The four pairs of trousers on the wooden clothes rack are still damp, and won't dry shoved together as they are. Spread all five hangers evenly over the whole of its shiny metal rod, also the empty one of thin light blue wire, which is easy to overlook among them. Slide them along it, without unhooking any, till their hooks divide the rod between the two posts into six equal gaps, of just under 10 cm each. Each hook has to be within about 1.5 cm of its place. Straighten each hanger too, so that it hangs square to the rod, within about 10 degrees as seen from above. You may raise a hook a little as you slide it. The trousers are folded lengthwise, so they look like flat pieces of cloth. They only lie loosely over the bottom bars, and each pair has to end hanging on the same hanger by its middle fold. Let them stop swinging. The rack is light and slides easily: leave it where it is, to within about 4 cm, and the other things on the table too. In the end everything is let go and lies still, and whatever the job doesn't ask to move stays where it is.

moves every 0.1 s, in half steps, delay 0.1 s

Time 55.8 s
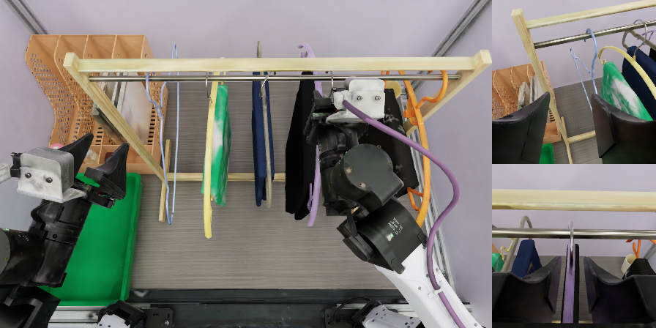C568 R529612326500496600600498500036 L444607301524494597597510477049

R500484450501500501518
R506478425
R511480430
R538486437
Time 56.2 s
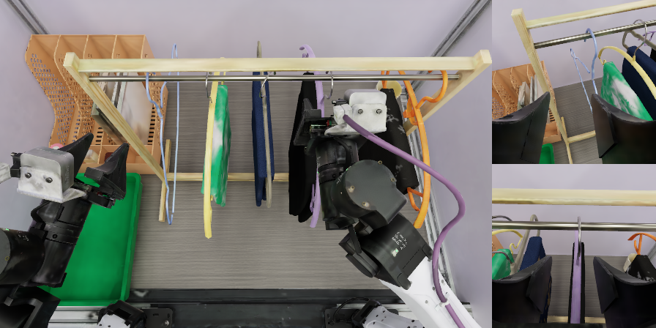C568 R527608317497494600600500503054 L444607301524494597597510477049

R563496452497506497500
R568506458494504494500
R580510472496502496469
R589512488494498497469
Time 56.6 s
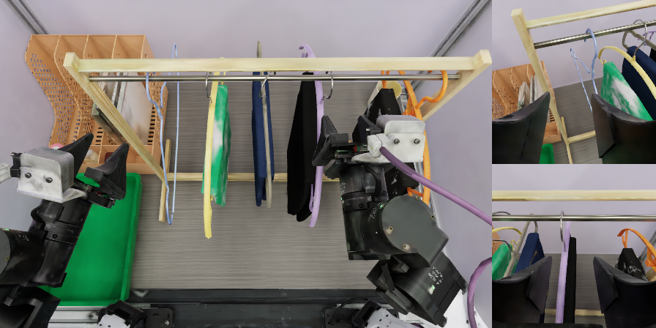C568 R537605308499493600600502501046 L444607301524494597597510477049

R591522504494496497477
R553522509493492499500
R538526509493486499500
R537526511492482500500
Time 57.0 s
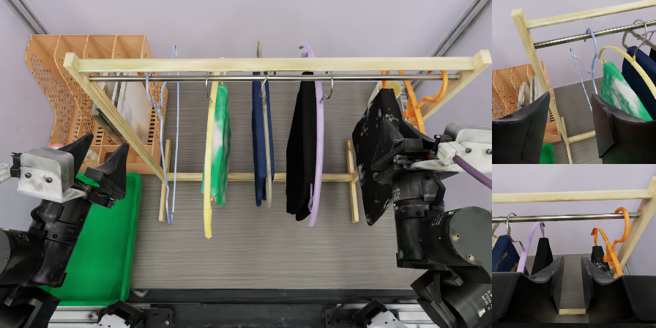C568 R553604307502492600600501498023 L444607301524494597597510477049

R554528513493484502500
R544522509494486503500
R526516502496482504500
R513512507496480504500
